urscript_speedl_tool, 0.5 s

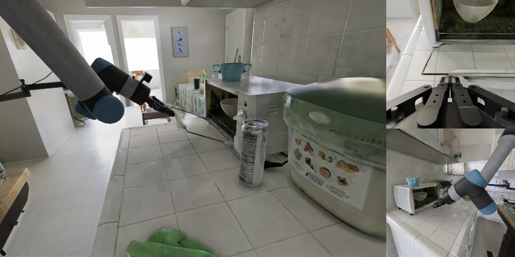R -97 210 700, 76 62 20, 27 -1 -96, 2. Camera 305, -1 37 93, 100 4 0

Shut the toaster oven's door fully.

speedl(in_tool([0.060, 0.001, 0.001, 0.00, 0.00, 0.00]), a=5)
rq_move(251)
